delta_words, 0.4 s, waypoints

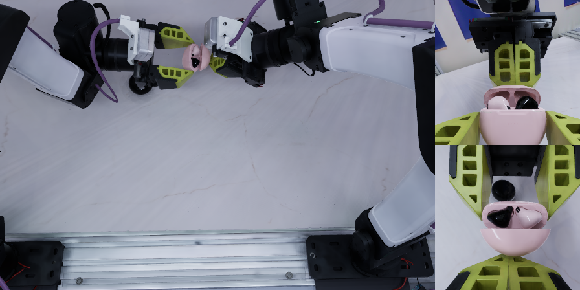R -5 597 426, -80 57 18, 3 -26 96, 0. L -51 589 430, 100 2 -4, -4 27 -96, 50. Camera 706, 0 91 41, 100 0 0

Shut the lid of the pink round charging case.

R left 4 up 23 near 3 tipaway 1 cw 1 L close 41
